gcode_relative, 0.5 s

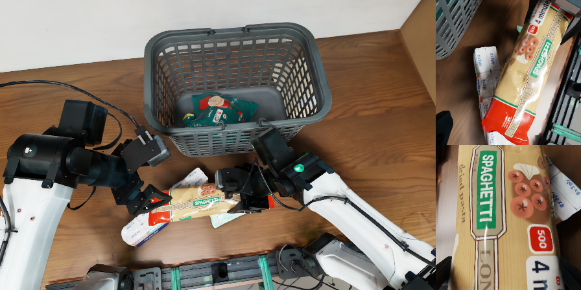R 174 -50 142, 1 65 -76, 100 -4 -2, 72. L 199 109 265, 4 -57 -82, -91 -36 21, 103. Camera 21 -1 830, 39 -5 -92, -13 -99 0

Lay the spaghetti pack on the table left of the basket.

T1 G91 G1 X0.0 Y0.0 Z0.0 A0.0 B0.0 C0.0 S32.6
T2 G91 G1 X-16.7 Y-0.5 Z-53.4 A-0.8 B-5.6 C-11.6 S104.7
